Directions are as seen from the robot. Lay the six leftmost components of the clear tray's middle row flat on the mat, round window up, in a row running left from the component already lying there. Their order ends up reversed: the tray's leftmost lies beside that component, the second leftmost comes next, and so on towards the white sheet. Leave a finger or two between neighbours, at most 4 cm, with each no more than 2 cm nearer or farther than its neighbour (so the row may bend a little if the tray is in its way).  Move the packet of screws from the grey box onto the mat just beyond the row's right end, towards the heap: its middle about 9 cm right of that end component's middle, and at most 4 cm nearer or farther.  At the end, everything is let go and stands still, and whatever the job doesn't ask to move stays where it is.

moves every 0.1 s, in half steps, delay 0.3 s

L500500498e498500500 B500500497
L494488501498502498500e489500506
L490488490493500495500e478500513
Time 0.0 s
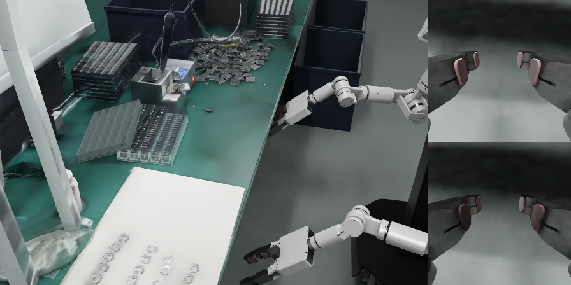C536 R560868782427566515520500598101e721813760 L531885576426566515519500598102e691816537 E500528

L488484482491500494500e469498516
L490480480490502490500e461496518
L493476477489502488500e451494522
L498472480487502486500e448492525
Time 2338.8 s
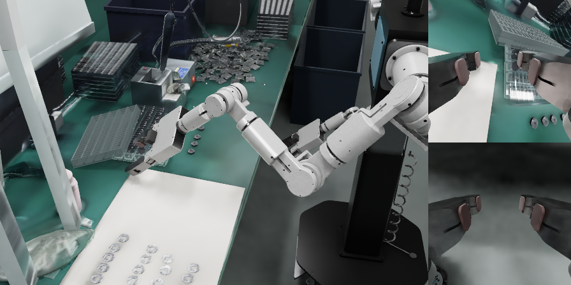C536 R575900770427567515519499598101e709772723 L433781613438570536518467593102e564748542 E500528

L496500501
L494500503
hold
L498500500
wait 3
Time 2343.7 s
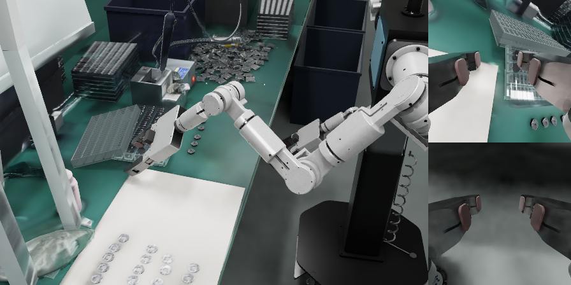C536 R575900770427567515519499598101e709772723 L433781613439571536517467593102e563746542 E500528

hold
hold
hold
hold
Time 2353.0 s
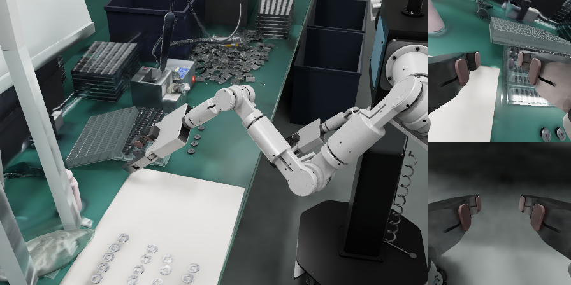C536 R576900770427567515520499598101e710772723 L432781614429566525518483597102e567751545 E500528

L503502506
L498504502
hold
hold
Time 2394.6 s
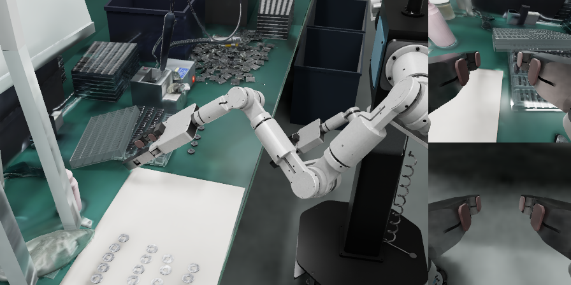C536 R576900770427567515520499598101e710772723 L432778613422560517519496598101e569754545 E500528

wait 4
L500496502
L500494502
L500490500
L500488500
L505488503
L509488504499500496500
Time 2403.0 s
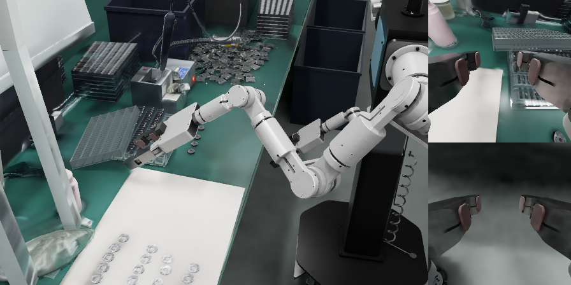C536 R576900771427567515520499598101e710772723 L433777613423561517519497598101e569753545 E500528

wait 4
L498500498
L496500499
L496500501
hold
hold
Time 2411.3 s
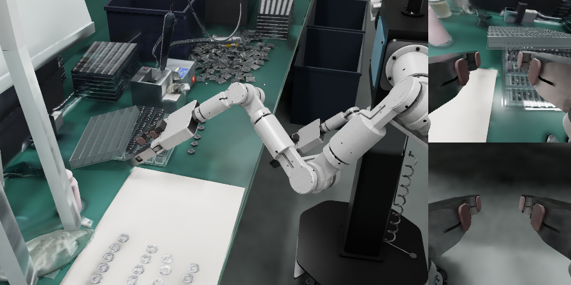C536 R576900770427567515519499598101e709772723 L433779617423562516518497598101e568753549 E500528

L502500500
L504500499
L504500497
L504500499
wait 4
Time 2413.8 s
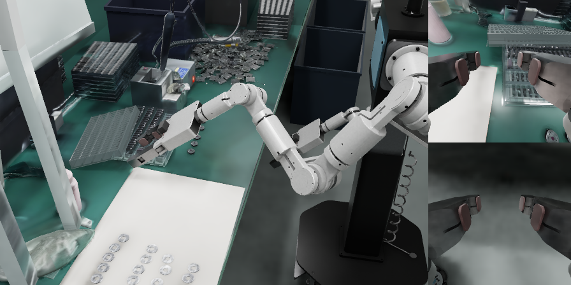C536 R576900770427567515519499598101e709772723 L435779617423562516518497598101e569754549 E500528

L504500499
L506502499
L504502499
L504502499
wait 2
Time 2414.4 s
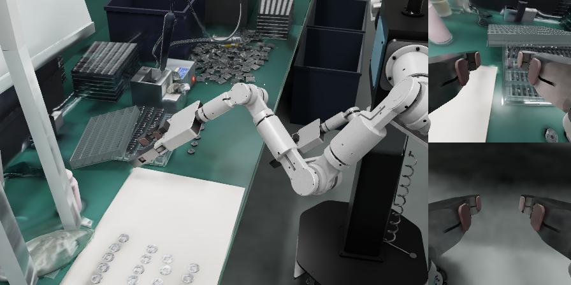C536 R576900770427567515519499598101e709772723 L436779617423562516518497598101e570754549 E500528

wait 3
L502500500
hold
L502500500
hold
hold
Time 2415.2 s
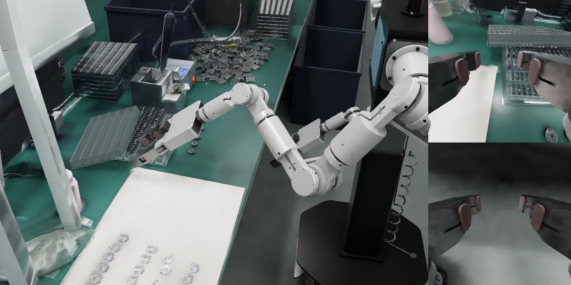C536 R576900770427567515520499598101e709772723 L436779617423562516518497598101e570754549 E500528

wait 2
L500498500
L500494500
L498490502
L496486501
L497486494
L498486488499500496500
L498490490
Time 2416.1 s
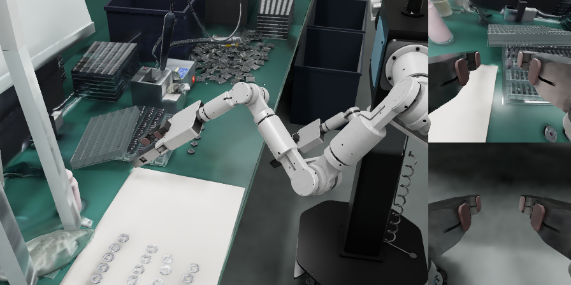C536 R576900770427567515520499598101e710772723 L437778617424562516518497598101e569753549 E500528

L497492494
L497494494
L499498494
L499498494500500498500
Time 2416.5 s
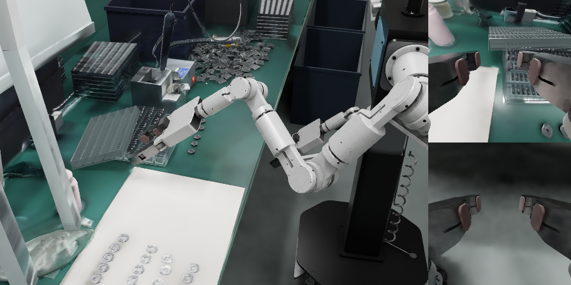C536 R576900770427567515520499598101e710772723 L436775616424563516519497598101e567751549 E500528

L499498494
hold
L498498498
L495498497
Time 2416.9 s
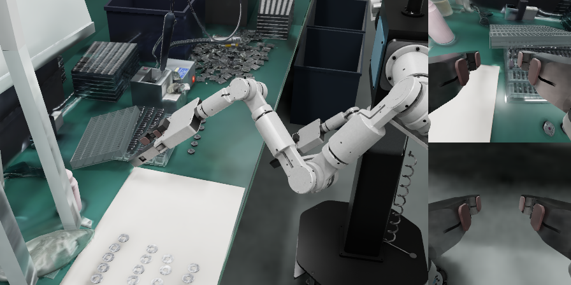C536 R576900770427567515520499598101e710772723 L437776615426565516519497598101e567751548 E500528

L495500495
L497500496
hold
hold
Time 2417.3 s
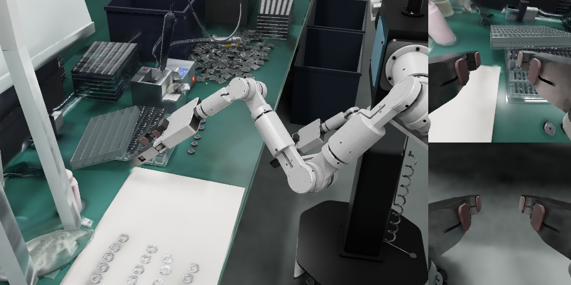C536 R576900770427567515520499598101e710772723 L436776614425565516519497598101e566751548 E500528

hold
L496496491499500494500
L490492480498500488500
L488488478500500488500
L487488476500500490500
L487494474498500490500
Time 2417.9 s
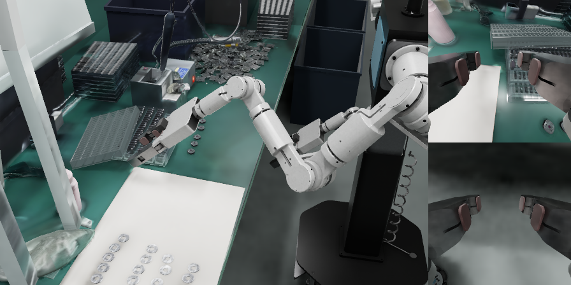C536 R576900770427567515520499598101e709772723 L435775612429569516519497598101e563747548 E500528

L486496472498500490500
L490496480499500494500
L492502479499500494500
L491508477498500492500
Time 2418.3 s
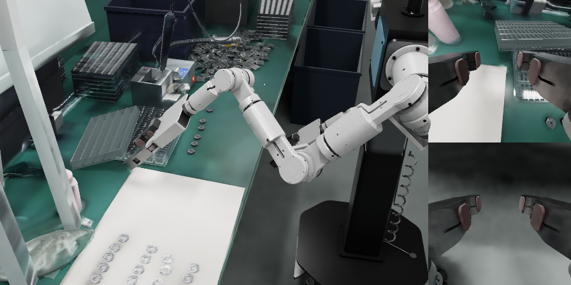C536 R576900770427567515520499598101e709772723 L433774606435574516519496598101e558740547 E500528

L493512485
L497518494
L502524500
L502524502
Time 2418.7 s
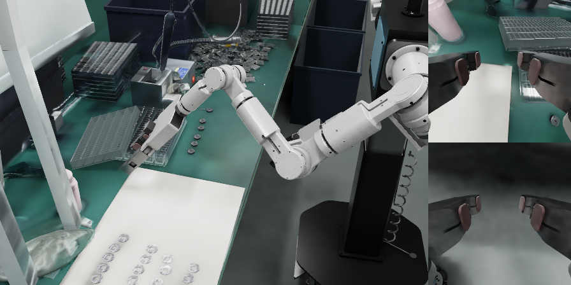C536 R576900770427567515520499598101e709772723 L432775603437576515519496598101e557737547 E500528

L502516508
L502508512
L502502512
L502500512
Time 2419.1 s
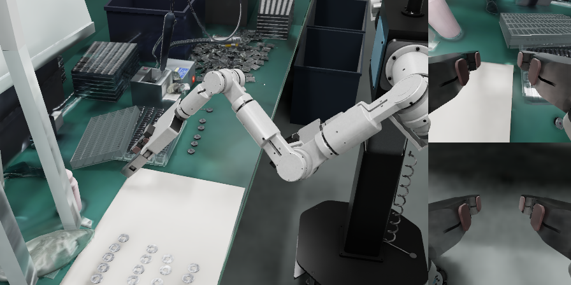C536 R576900770427567515520499598101e709772723 L432779603438577515519497598101e557738547 E500528

L502500510
L502502512
L502502512
L504500509
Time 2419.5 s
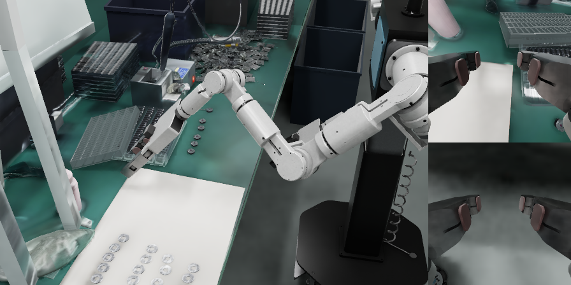C536 R575900770427567515519499598101e709772723 L432779604437577514518497598101e558738548 E500528

L502500510
L502500508
L501500506
L501502504
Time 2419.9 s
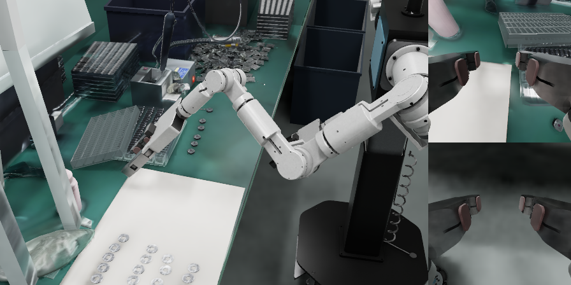C536 R575900770427567515519499598101e709772723 L432779606437576514518497598100e558738548 E500528

L500500498
L499498494
L498494492
L498488490
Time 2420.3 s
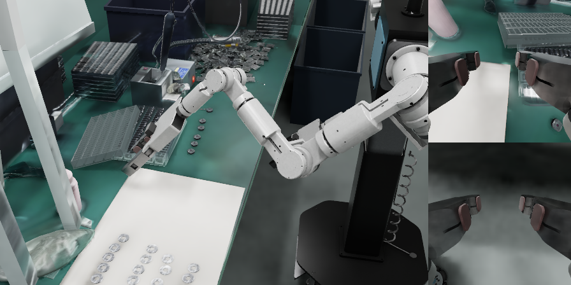C536 R575900770427567515519499598101e709772723 L433779606437577514518497598100e558738549 E500528

L501480496
L502474500501500504500
L500484502
L504496509501500504491
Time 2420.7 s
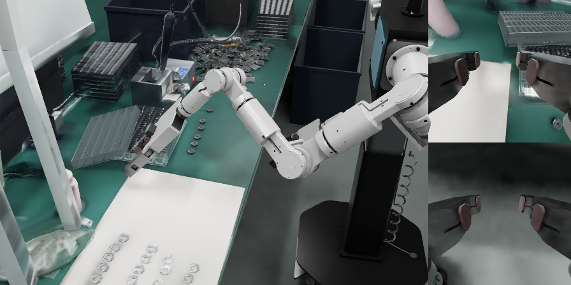C536 R575900770427567515519499598101e709772723 L433778605438577514518497598101e558738548 E500528

L507494513501500506490
L509496515501500506500
L507496513
L504498511501500504500
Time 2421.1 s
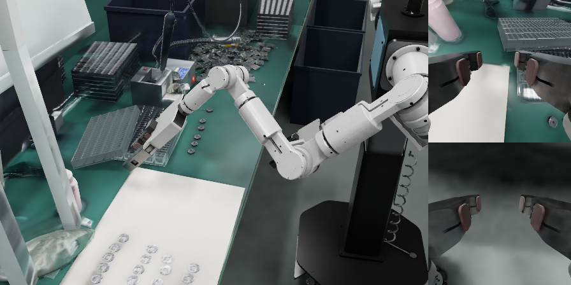C536 R575900770427567515519499598101e709772723 L433775606435575515519497598090e558739548 E500528

L502498510501500506500
L506504511
L506504511501500504500
L504502509
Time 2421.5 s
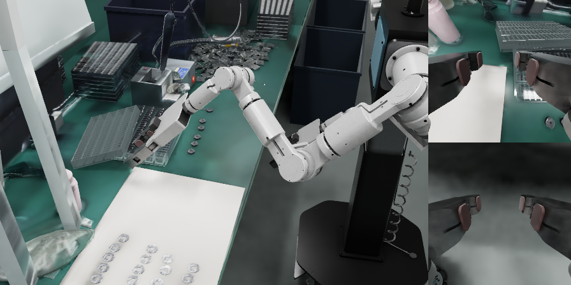C536 R575900770427567515519499598101e709772723 L434774609432572515519497598091e560742549 E500528

L504504509501500504500
L502502508
L503504507500500502500
L503500506
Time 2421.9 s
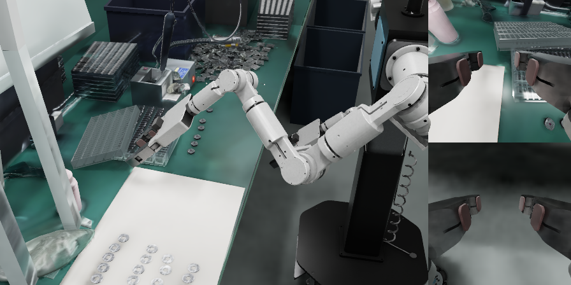C536 R575900770427567515519499598101e709772723 L435774611430570515519498598091e562744549 E500528

L503502506500498502500
L501502506
L503504506500500502500
L501502504503500504513
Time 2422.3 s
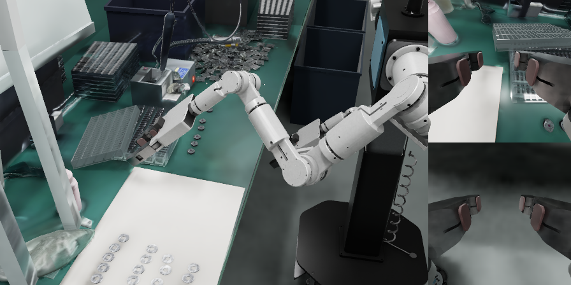C536 R575900770427567515519499598101e709772723 L435774612429569514518498598089e563746549 E500528

L503504506503500504512
L503504506501500504500
L503504504
L503504504501500504500
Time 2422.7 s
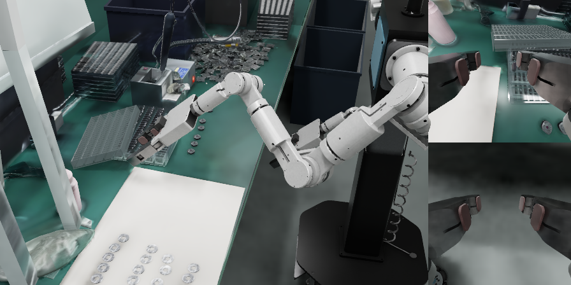C536 R575900770427567515519499598101e709772723 L436775614427567516518497598102e564748549 E500528

L498502500
L499506496
L500502498
L500502500
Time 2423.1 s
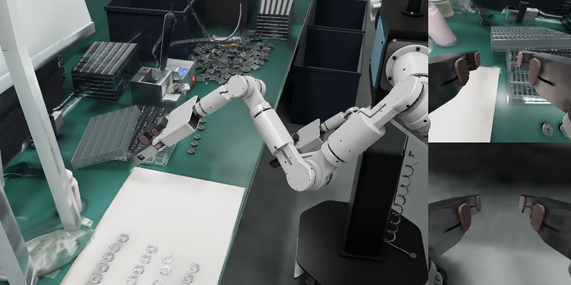C536 R575900770427567515519499598101e709772723 L436775615426565516518497598101e566750549 E500528

hold
hold
hold
hold
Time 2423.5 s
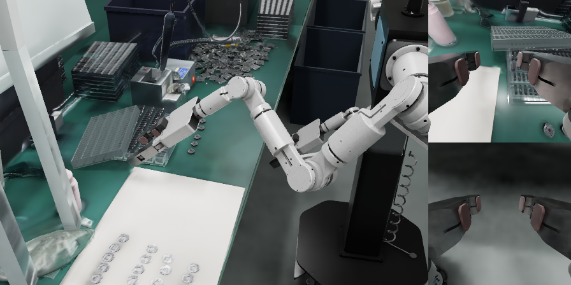C536 R575900770427567515519499598101e709772723 L436775614425565516519497598100e566750548 E500528

hold
hold
hold
hold
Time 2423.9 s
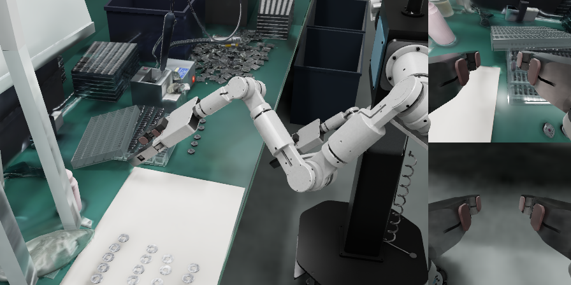C536 R575900770427567515519499598101e709772723 L436775614425565516519497598100e566750548 E500528

hold
hold
hold
hold
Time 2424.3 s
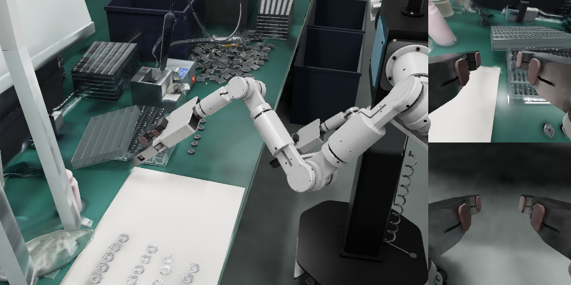C536 R575900770427567515519499598101e709772723 L436775614425565516519497598101e566750548 E500528

hold
hold
hold
hold
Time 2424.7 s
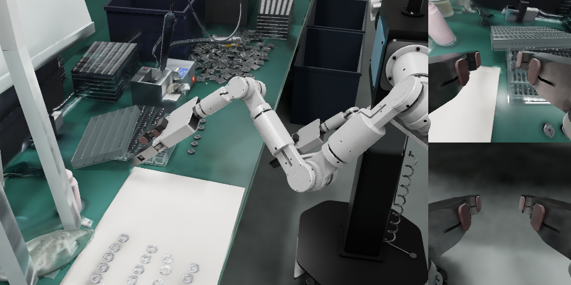C536 R575900770427567515519499598101e709772723 L436775614425565516519497598102e566750548 E500528

hold
hold
hold
hold
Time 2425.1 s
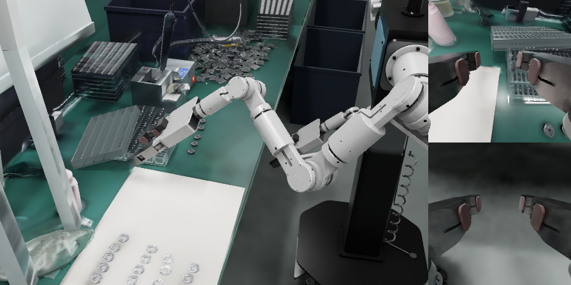C536 R575900770427567515519499598101e709772723 L436775614425565516519497598102e566750548 E500528

hold
hold
hold
hold
